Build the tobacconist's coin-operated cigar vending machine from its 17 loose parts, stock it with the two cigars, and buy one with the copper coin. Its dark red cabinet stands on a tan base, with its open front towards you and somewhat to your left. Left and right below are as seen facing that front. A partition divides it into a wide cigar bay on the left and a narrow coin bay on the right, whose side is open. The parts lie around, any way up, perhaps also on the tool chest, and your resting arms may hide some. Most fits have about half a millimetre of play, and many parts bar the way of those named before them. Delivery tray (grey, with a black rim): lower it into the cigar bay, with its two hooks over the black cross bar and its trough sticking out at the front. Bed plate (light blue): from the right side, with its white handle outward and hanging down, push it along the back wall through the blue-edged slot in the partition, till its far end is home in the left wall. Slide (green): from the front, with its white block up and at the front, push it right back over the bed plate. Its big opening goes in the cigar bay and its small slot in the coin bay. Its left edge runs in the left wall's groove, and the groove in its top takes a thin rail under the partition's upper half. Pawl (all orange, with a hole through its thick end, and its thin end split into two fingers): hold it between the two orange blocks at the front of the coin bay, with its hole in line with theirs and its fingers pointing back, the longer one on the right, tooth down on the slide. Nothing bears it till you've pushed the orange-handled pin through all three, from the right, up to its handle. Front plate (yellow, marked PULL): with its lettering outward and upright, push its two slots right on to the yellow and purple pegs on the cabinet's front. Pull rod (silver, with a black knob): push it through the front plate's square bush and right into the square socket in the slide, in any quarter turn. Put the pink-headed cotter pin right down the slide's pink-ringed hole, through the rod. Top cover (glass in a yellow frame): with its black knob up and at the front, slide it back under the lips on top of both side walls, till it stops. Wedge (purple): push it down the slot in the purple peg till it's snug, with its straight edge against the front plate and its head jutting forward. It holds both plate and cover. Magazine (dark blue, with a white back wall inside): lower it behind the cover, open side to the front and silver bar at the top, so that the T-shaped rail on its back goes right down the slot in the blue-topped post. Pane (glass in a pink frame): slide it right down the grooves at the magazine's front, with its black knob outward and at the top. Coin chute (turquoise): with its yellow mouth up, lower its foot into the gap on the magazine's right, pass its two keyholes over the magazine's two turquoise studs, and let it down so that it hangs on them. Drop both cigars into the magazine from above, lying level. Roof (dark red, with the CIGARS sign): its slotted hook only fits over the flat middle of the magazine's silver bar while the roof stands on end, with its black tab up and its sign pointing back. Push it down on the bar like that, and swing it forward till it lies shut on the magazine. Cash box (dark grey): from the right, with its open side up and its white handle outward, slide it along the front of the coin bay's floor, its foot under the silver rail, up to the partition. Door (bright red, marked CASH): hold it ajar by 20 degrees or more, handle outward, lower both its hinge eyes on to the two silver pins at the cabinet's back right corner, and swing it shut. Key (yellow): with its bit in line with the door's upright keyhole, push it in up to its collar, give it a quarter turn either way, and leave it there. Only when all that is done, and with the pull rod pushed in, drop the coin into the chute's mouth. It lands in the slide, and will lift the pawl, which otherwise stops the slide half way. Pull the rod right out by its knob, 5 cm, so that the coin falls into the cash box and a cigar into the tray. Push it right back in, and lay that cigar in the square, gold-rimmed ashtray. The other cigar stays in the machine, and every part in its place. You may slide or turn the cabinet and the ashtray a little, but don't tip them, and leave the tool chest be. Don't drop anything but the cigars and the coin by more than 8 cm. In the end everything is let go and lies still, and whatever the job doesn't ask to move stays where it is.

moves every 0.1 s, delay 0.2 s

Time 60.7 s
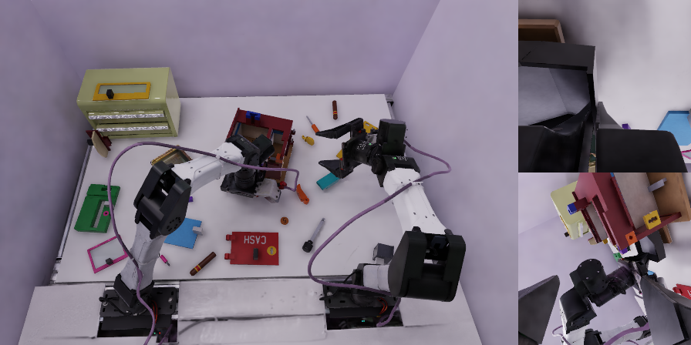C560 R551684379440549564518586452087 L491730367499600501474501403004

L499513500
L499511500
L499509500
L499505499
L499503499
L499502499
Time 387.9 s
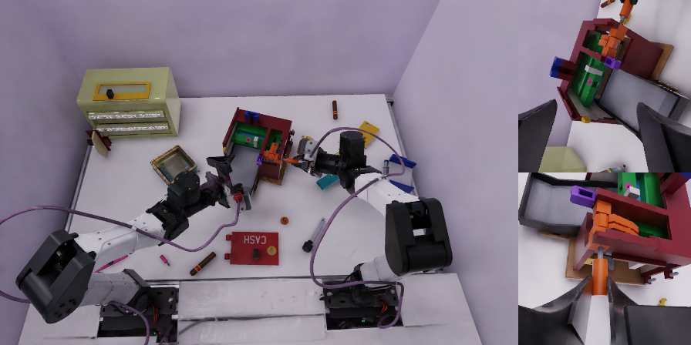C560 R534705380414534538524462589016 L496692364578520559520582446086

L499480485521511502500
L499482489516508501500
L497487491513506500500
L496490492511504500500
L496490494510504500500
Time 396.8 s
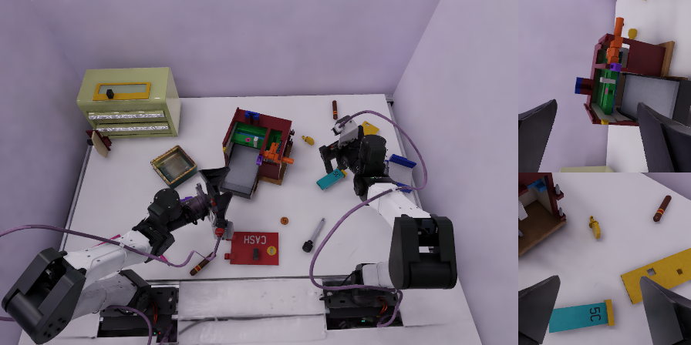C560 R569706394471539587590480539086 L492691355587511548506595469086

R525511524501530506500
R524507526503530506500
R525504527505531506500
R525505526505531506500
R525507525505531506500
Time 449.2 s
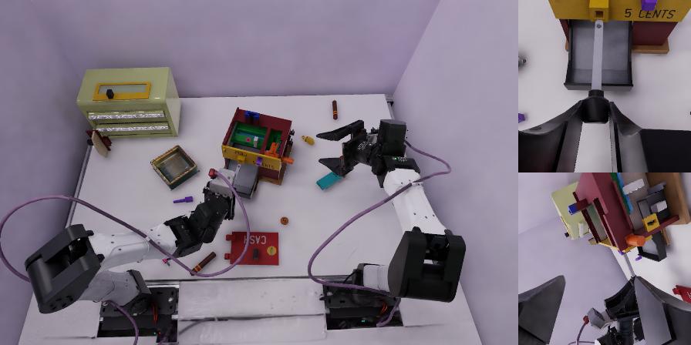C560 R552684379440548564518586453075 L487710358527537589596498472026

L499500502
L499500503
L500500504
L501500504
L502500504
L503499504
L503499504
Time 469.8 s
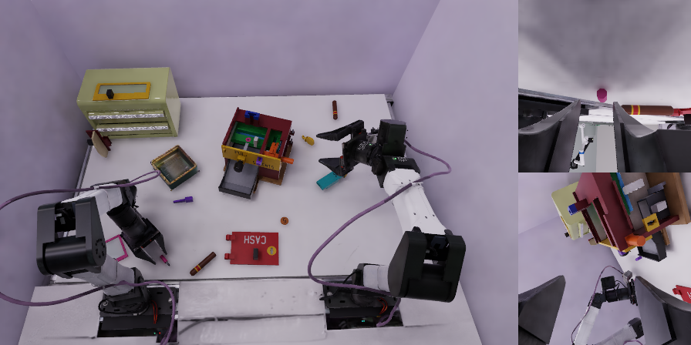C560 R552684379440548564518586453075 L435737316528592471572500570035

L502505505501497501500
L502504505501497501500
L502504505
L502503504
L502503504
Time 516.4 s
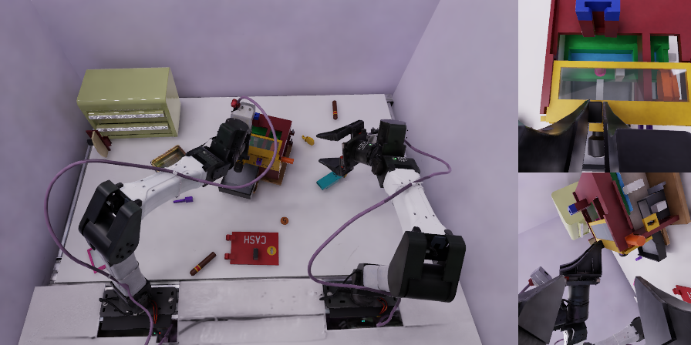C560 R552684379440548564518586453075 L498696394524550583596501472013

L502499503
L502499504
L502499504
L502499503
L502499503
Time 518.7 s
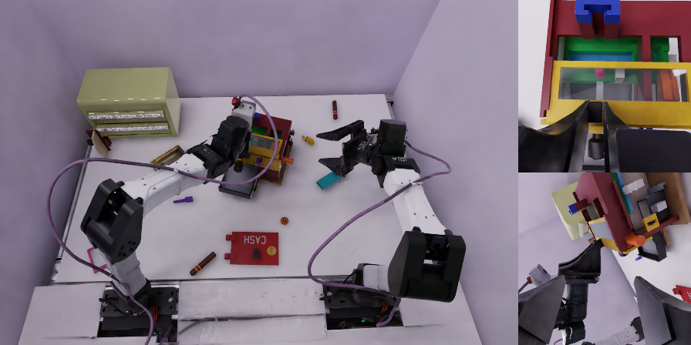C560 R552684379440548564518586453075 L499696395525550583596500471031

L498501498
L497501498
L497500498
L497501498
L496501499
L496500499
L497500499
L498499499
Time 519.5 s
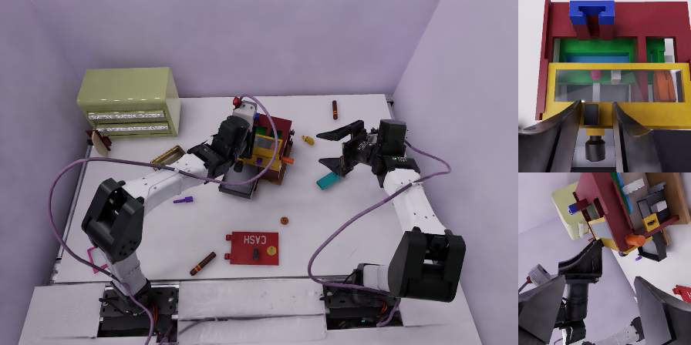C560 R552684379440548564518586453075 L499697395526551582596500470032

L498498500
L499498501
L500497500
L501497500
L500497500
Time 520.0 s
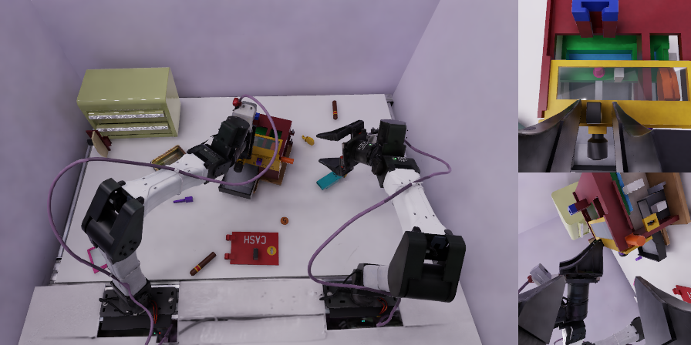C560 R552684379440548564518586453075 L498697395524552582596501471032

L500498500
L500498500
L501498500
L501498500
L497495492
L494491484
L492490477499500501500
L491490470498501502500
L492495471496503504500
L491504473494505505500
L488511477493506508500
L487515479492508509500
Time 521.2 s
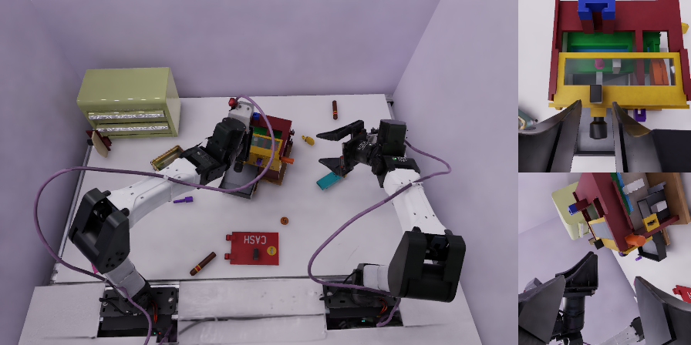C560 R552684379440548564518586453075 L496690388525550583595501470032

L487516479491511510500
L487515478491513511500
L486516478490514512500
L482517479489515513500
L479519481489515514500
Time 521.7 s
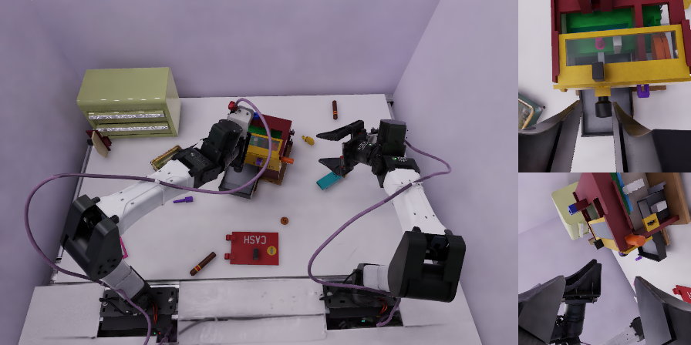C560 R552684379440548564518586453075 L494691382528557577592506462032

L478518481488516515500
L478516481489517514500
L478515481488518514500
L477513481488520514500
L477513481488521514500
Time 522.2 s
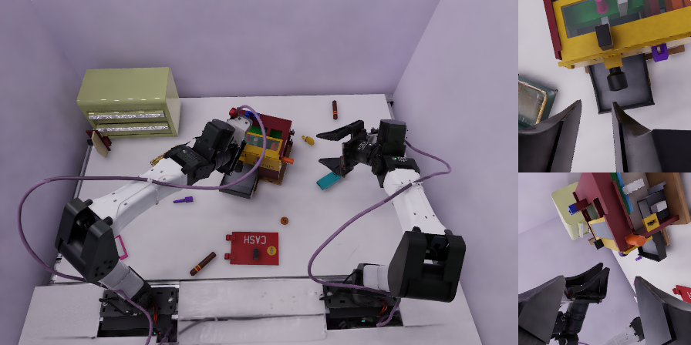C560 R552684379440548564518586453075 L487696378528569567585514450032

L475515481487522515500
L473518480486523515500
L472520480485524516500
L471523480484524516500
L471526480483524517500
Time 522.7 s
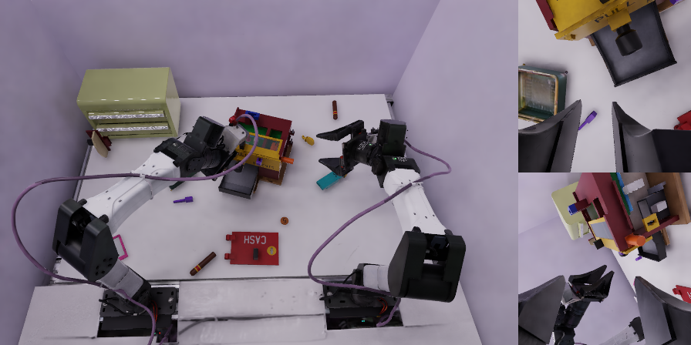C560 R552684379440548564518586453075 L478700373526581552571520433032

L471530480482524517500
L470533480480524517500
L470534480480524517500
L471532481480524516500
L472531482480523515500
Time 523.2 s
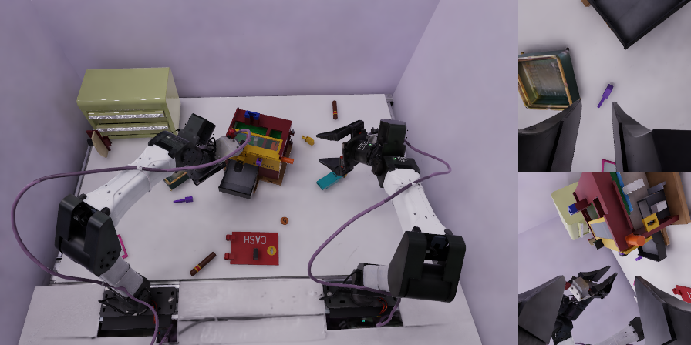C560 R552684379440548564518586453075 L467705370519592535550521416032

L474529484480522514500
L475529485480520513500
L479528487482518511500
L482527488483516510500
L487524492487512508500
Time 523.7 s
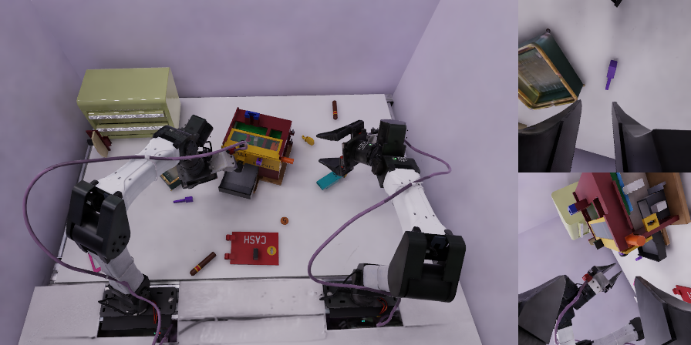C560 R552684379440548564518586453075 L458714367507599514526512404032

L491521496490509506500
L492518496492507504500
L493516494492505503500
L493516492492503503500
L493518490492502503500
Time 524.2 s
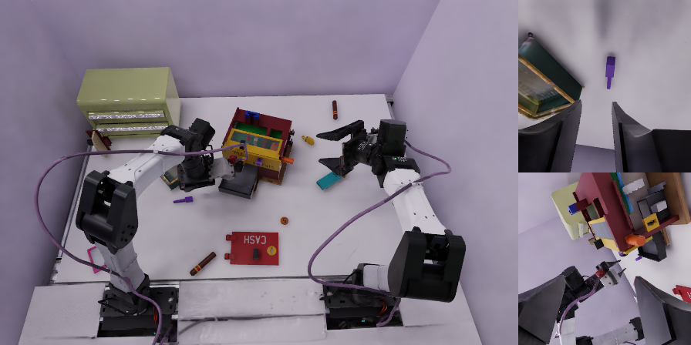C560 R552684379440548564518586453075 L457719367502600508516507401032

L492519489491502503500
L492519488491502503500
L492518487491502502500
L492517487492502502500
L492516487492501502500
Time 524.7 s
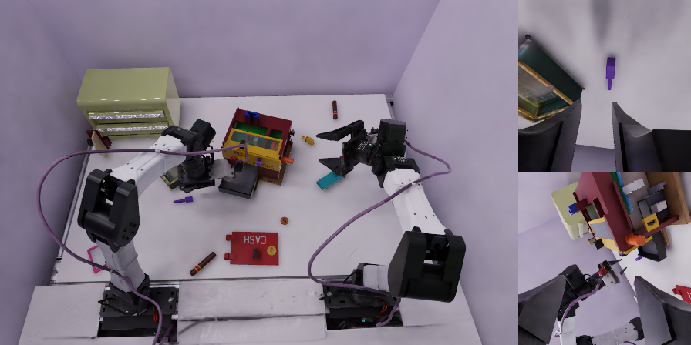C560 R552684379440548564518586453075 L456720367501600507515506401032

L492516488492501502500
L493514488492501502500
L493514488492501502500
L494513489492501502500
L495510490494501501500
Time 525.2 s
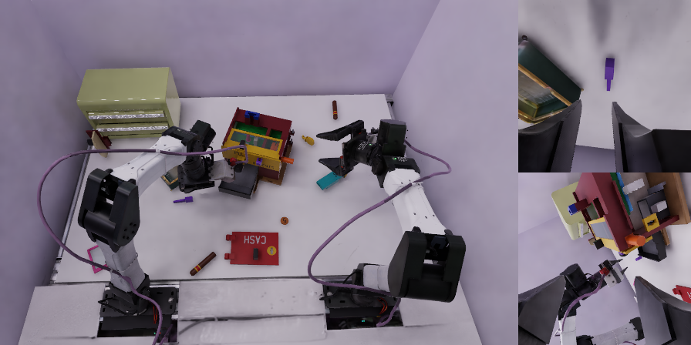C560 R552684379440548564518586453075 L455722367500600505514505401032

L499505494496501500500
L500501495
L502498497
L502498498
L502498499
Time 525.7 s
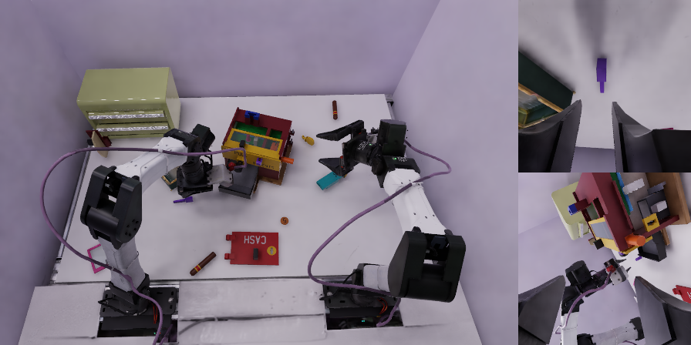C560 R552684379440548564518586453075 L454725365499600500513500401032

L502498500
L501498501
L501498502
L501498502
L501498502
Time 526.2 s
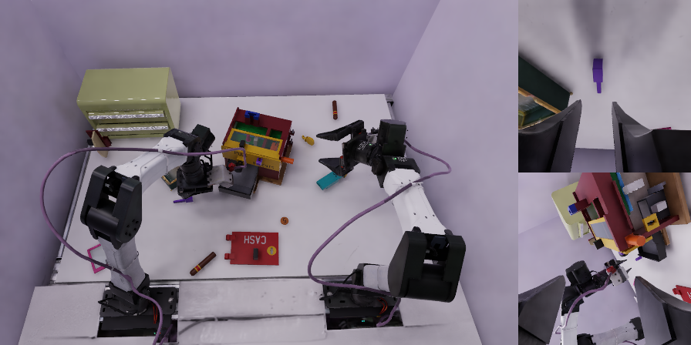C560 R552684379440548564518586453075 L454725364499600499513499401032

L501498502
L501498502
L501506502
L501513502
L501520501
L501525500
L501525499
L501523500
L502520501
L501518500
L501518500
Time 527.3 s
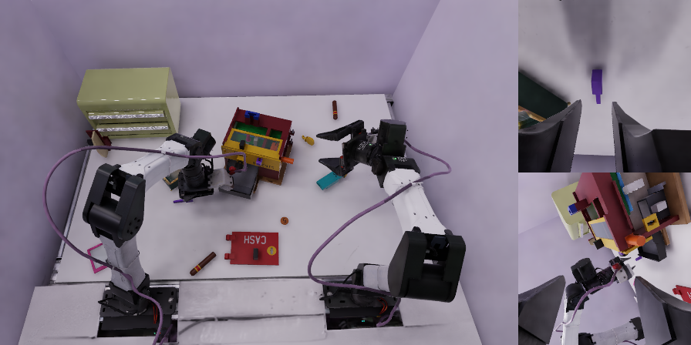C560 R552684379440548564518586453075 L454731364499600499513499401032

L500518499
L500517499
L500516498
L500513498
L500511498
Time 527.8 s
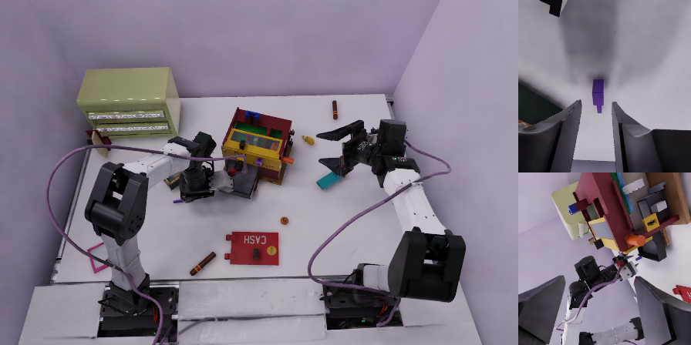C560 R552684379440548564518586453075 L455734365500600500513500401032

L500510498
L500509497
L499509497
L499509497
L499508497
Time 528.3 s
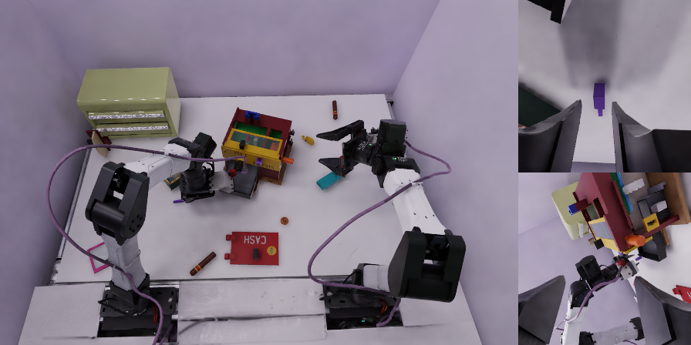C560 R552684379440548564518586453075 L455735365500600500513500401032

L500505498
hold
hold
hold
hold
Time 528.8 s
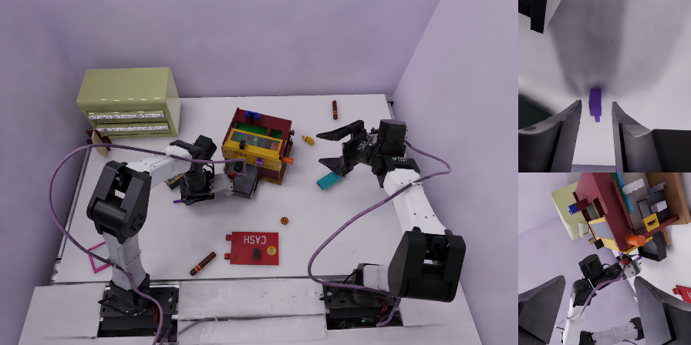C560 R552684379440548564518586453075 L454737364500600499513499401032

L500499500500500501467
L500499500500500501467
L499499500500500501478
L499500501500500500489
L499500501501500500489
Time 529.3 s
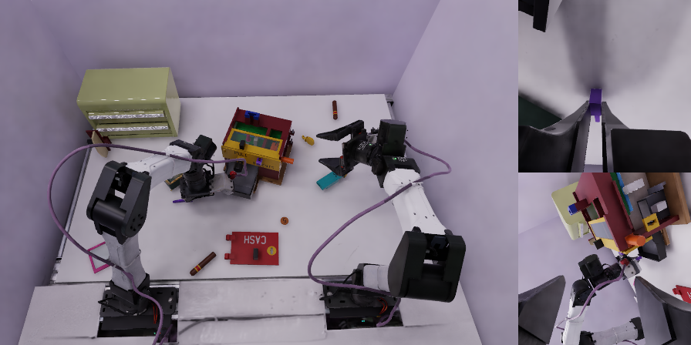C560 R552684379440548564518586453075 L454737364499600499513499401011

L500501501501500500489
L500501500
L500500501
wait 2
L499495499500500501490
L498489497499500501490
L498484497
L499479497
L502473501502498498490
L505467505505497496490
L509464508509495493490
L512462508511494491490
L515461507514492488490
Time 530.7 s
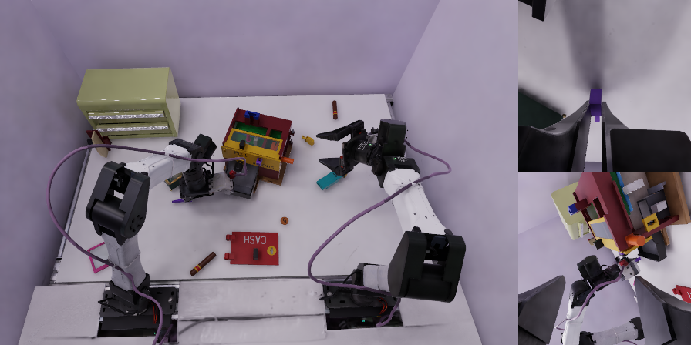C560 R552684379440548564518586453075 L454734364499600499514499401011

L519461506515491486490
L523461504516490484490
L527460503517489482490
L530460503518489481490
L531460504518489480490
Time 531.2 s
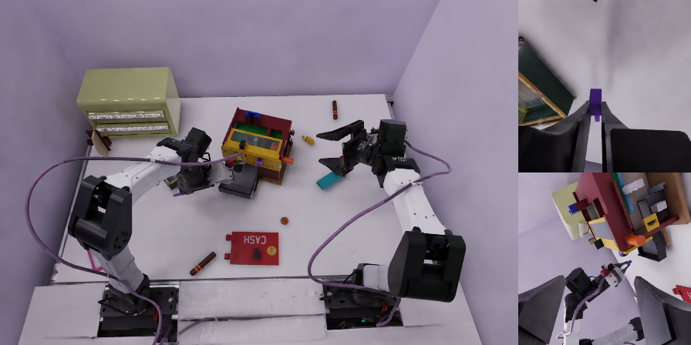C560 R552684379440548564518586453075 L458722366510598518525515404011

L534459506519489479490
L535459508519489479490
L537458510519489478490
L537457512520488478490
L536456514521487478490
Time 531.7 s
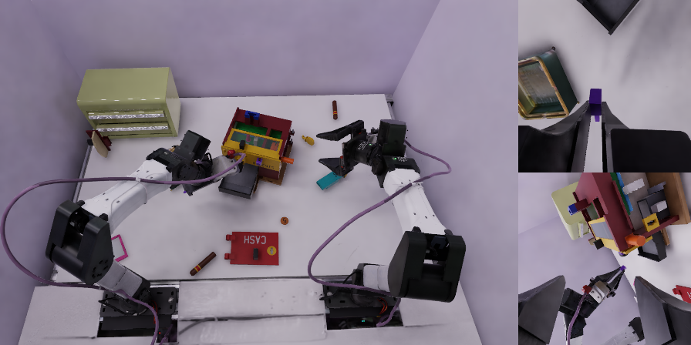C560 R552684379440548564518586453075 L467712365525589538540526412011

L534455515521487478490
L533453517521486477490
L531451520522485476490
L531449521522485475490
L530447522523484475490
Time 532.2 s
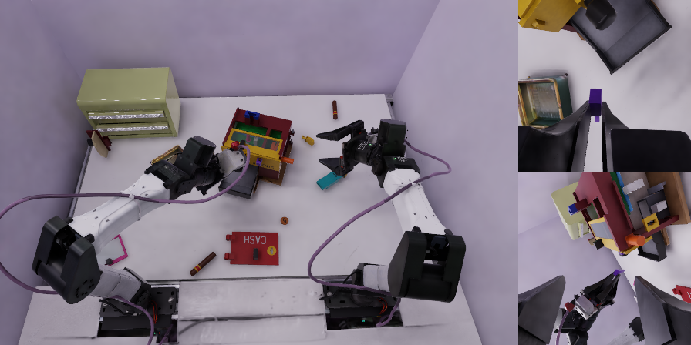C560 R552684379440548564518586453075 L478703367535575555554531422011

L529446522523485474490
L527446521522485474490
L524450518520487476490
L521452516518489478490
L519457514516490480490
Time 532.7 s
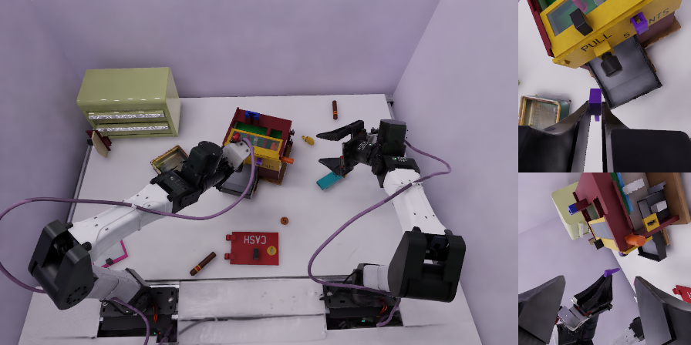C560 R552684379440548564518586453075 L488693372540553574573531439011

L517461512515491481490
L517465511514491482490
L517469510513492483490
L516472511512492484490
L516475511511493485490
